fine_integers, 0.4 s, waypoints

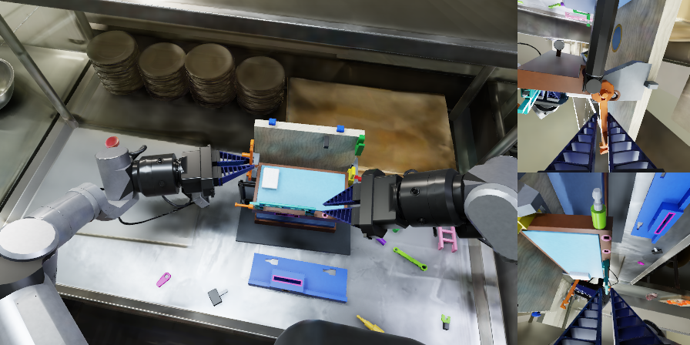R 411 -24 216, 12 69 -72, -97 -6 -22, 13. L 496 150 190, 31 -95 -5, 94 32 -16, 15. Camera 95 54 851, 50 10 -86, 19 -98 0
41135,-2369,21599,-18403,15872,5001,1304,49598,15031,18999,9017,14815,-10702,1478

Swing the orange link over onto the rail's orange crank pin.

41166,-2407,21593,-18338,15849,5073,1235,48647,15204,18927,11251,13030,-9049,1454
